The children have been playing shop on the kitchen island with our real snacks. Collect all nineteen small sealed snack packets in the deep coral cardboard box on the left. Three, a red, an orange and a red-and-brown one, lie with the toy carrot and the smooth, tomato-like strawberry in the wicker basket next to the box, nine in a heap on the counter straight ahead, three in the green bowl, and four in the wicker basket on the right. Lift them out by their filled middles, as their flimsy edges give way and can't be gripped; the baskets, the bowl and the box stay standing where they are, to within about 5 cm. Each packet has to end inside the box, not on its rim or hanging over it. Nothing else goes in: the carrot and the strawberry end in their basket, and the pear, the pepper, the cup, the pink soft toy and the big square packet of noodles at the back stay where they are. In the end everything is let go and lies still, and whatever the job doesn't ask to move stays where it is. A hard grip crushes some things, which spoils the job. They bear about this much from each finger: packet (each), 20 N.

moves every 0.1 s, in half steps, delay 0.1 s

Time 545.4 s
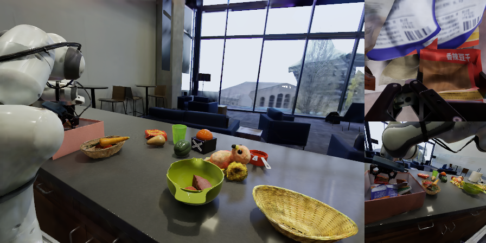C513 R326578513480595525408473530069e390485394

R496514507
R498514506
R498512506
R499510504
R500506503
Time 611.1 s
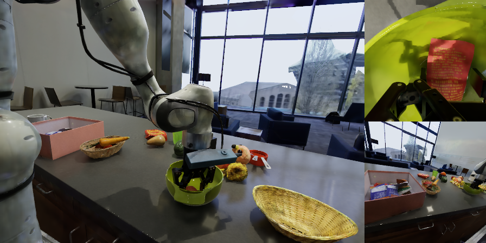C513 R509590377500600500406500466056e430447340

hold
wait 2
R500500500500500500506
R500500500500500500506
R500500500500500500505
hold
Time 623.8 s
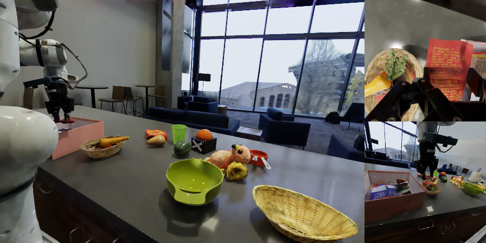C513 R361551446516597480404520522054e401450356

R419514550495510493500
R431514542495508496500
R435534540495508496500
R441554539495510496500
R441568539495512493500
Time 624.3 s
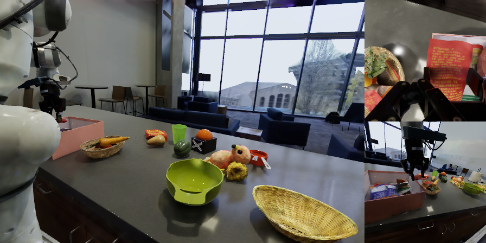C513 R349553452517596479406523527054e399457368

R455558532497508495500
R471570525495506496500
R487576518
R497580516
R497578516
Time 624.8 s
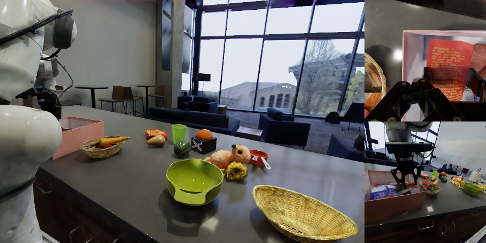C513 R343566454519595475408526529054e396464377

R496556515
R495548512
R497540510
R499538510
R501538508
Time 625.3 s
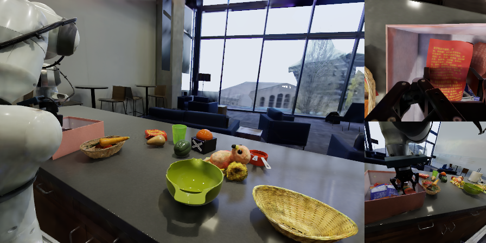C513 R342574455519595474408526530054e395467381

R502536507
R500534506
R500534506
R502536504
R502534504
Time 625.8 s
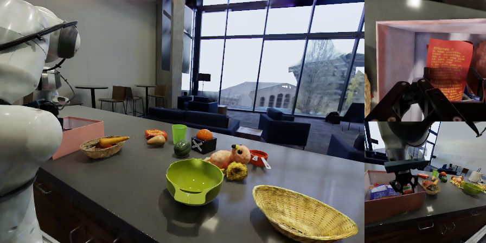C513 R342577456519595474408526530054e395469382

R502530504
R503524503
R503520503
R503516503
R502512501
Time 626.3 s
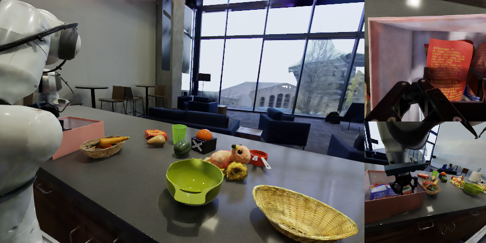C513 R342580456518595475408526530054e395469383

R503508500
R501504498
hold
hold
hold
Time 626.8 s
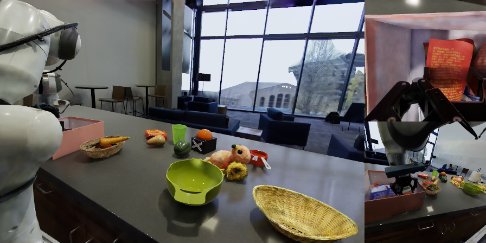C513 R342581456518595476408525530054e395469383

hold
R501500498500500500516
R501498498500500500516
R499490502500500500514
R493480502500500500506
R495456503
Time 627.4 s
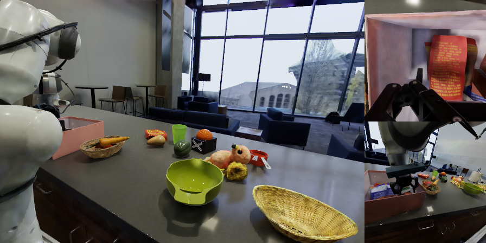C513 R343581456519595476408526530070e395468382

R499432502
R512396502
R524366496
R555360494502512504484
R583366488508522506484
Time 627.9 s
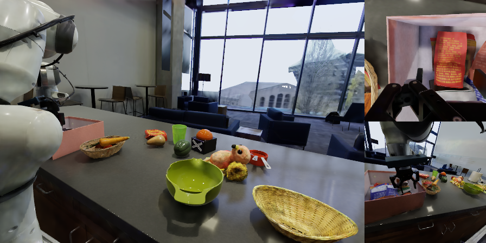C513 R345567458520596480409526533069e396464377

R604404482509526508486
R614442473509528508495
R608472471509526508500
R571488471506518508500
R567494473505518509500
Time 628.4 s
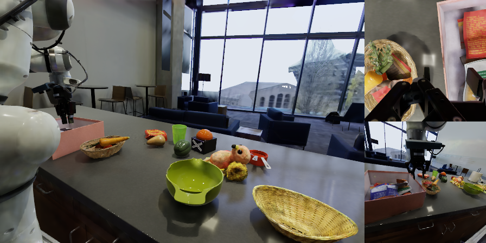C513 R364556458515598485416521549054e402454365

R569496474507520511500
R582494477509524511500
R564492480506518508500
R565490479508518509500
R565490479509520511500
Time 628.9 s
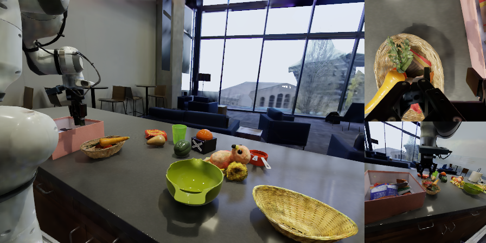C513 R378557457511599490422515561054e405450356

R576492481511524512500
R559492482507518511500
R562494482507518511500
R564498483507518511500
R567500486508520512500
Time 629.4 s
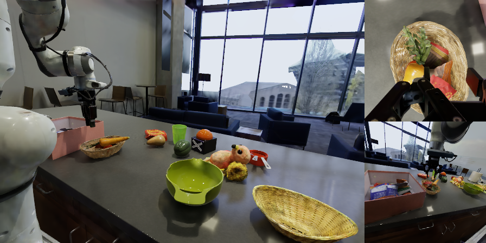C513 R392558456507600495431508572054e407447349

R556498487507516511500
R546504489505510509500
R533506489504506508500
R526510491504502508500
R521508494501502508500
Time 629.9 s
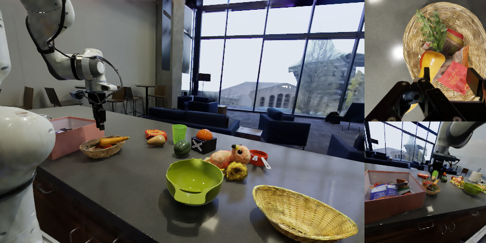C513 R403560454504600499439503579054e408446346

R517506496501500508500
R513502497499500507500
R510500498499498507500
R508500499499498507500
R508500499502498507500
